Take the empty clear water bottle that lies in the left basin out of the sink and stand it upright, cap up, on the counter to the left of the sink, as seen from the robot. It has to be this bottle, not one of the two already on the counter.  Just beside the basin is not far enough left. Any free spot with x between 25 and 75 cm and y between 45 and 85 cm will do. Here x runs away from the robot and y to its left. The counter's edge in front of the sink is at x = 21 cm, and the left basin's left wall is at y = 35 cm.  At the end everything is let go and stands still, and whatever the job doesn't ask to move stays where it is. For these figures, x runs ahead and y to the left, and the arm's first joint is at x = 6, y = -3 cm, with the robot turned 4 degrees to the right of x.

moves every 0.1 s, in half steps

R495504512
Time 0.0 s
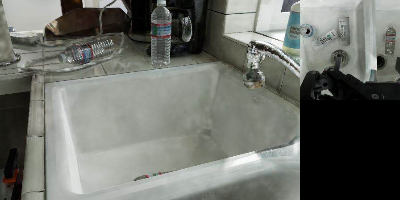C527 R525509315480598504473491596088e420443308

R492508526504500500500
R478516562508500498500
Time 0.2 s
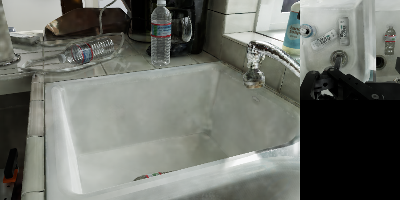C527 R525509316480598504472490596088e420443308

R467524597514500496500
R451534633519502493500
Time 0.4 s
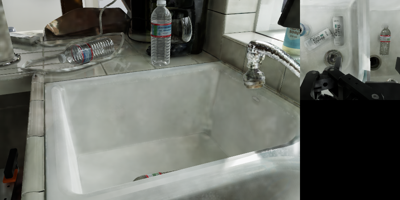C527 R524511321479598506472488595088e419443308

R438538655521502492500
R432542664523504491500
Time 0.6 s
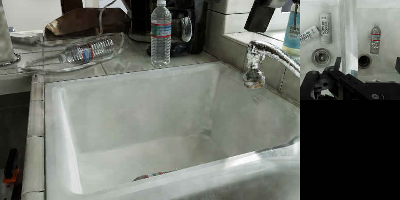C527 R520515335480597512470482594088e415443308

R428544666523504491500
R427544664524504490500
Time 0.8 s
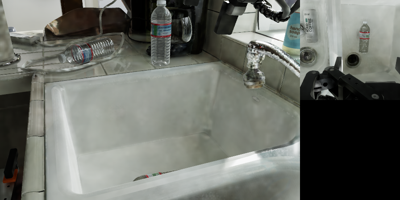C527 R515518348482597517469478593088e412443308

R428544661525504492500
R429544656524506493500
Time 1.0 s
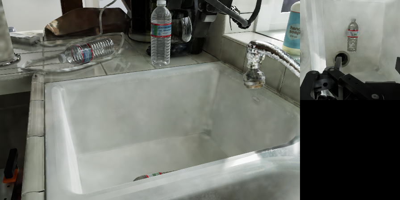C527 R510521361483596523468473591088e409443307

R433542649522506494500
R443536627519506493500
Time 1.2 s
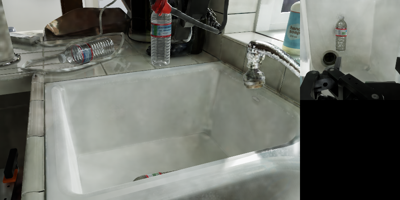C527 R506525373485595528468468589088e407443307

R452530607518506494500
R468518575514506496500
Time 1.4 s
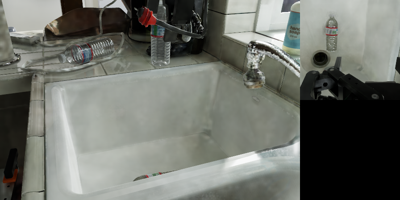C527 R502527381486594532467465588088e406444307

R477510551510506497500
R489502528506506499500
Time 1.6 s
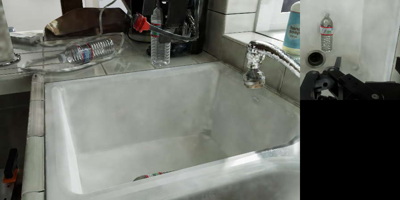C527 R501529384486593533467464587088e405444307

R493498516506506499500
R496494509504506500500
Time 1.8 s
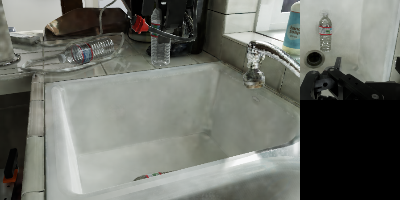C527 R501529385486593534467463587088e405444307

R495494508503506498500
R495494508503506498500
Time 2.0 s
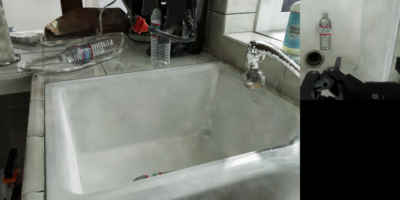C527 R501529385486593534468463587088e405444307

R494494506
R494496506
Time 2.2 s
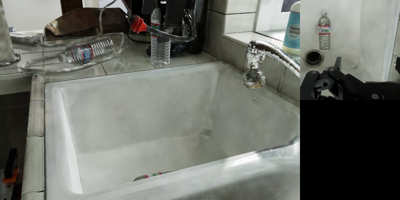C527 R500528386487593535468463587088e405444306

R495498503
hold
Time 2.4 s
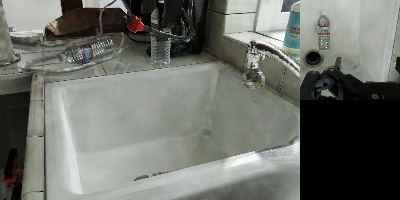C527 R500528386488593536469462587088e404444306

hold
hold
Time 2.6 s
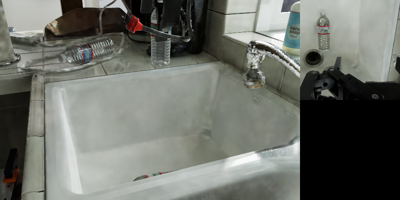C527 R500528386488593536469462587088e403444306

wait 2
R503514498
R504526495497500499500
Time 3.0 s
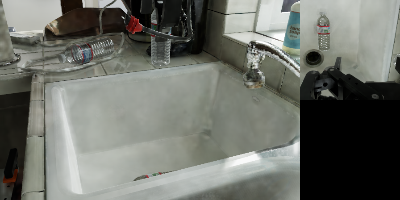C527 R500528386488593536469462587088e403444306

R507564489495500499500
R510596485490500499500
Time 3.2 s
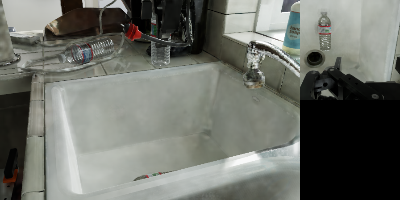C527 R500532385489593535471463588088e404444306

R513634478487498498500
R515660475485498498500
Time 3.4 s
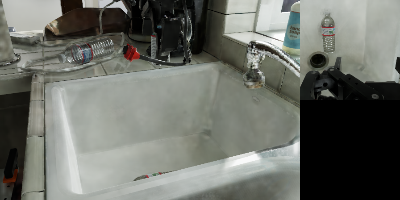C527 R500542384490594533472466590088e406444308

R517676474484496496500
R516680476483494494500
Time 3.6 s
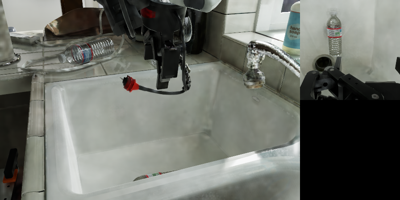C527 R501551383491595531473468591088e409443310

R514680480481494495500
R512680486481494495500
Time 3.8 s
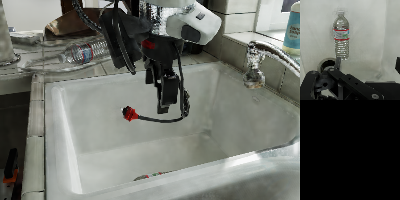C527 R502567381493596526474473593088e418443314

R512680493484494496500
R511682496484492496500
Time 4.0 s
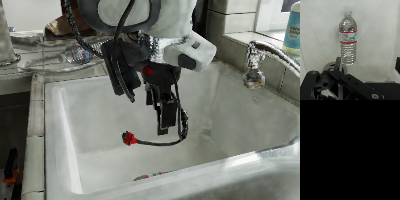C527 R502580380495597522474477594088e426443319

R509680504487492498500
R506676510490492499500
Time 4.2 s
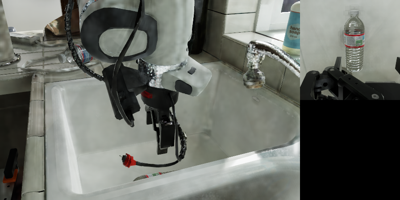C527 R502592380496598519474481595088e436446324

R506656515494490501500
R508634521497490502500
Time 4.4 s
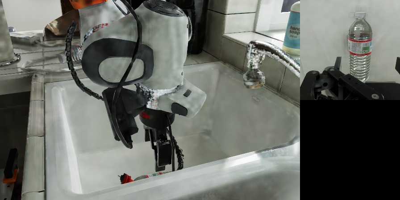C527 R501604380496599516474483595088e445449329

R512598523501492502500
R514570524503492501500
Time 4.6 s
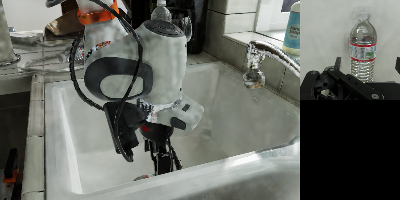C527 R501611381496599516473484595088e451453333

R514542520503492501500
R514522512503494501500
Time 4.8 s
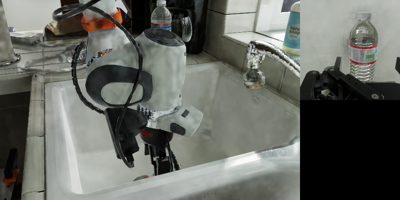C527 R501613382496599516473484595088e454455334

R515510510503494501500
R513506506503494501500
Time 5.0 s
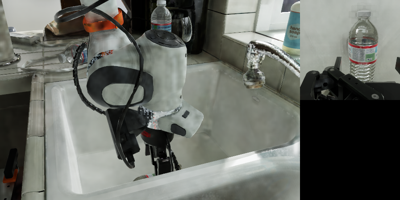C527 R501614382496599516474484595088e455455335

R510506506503492501500
R509506504501492502500
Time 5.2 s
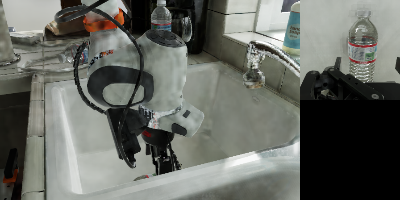C527 R501614382496599516473483595088e455455335

R509506504501494502500
R505506501
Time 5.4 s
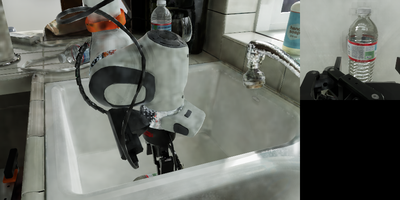C527 R502614383496599517471483594088e456456335

R503506501
hold
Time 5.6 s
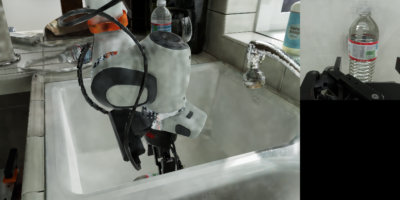C527 R503615383496599517471483594088e456456335

hold
R496498500
